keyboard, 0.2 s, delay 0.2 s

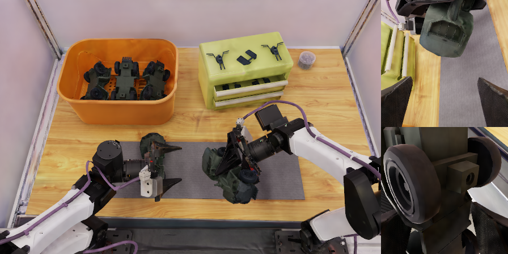R 84 803 321, -86 42 -27, 48 85 -22, 69. L -46 801 358, 98 14 11, 0 64 -77, 83. Camera 969, -1 86 51, 100 1 0

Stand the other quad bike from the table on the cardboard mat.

R> x41 L> d7 f2 w1 i1 e3 j1
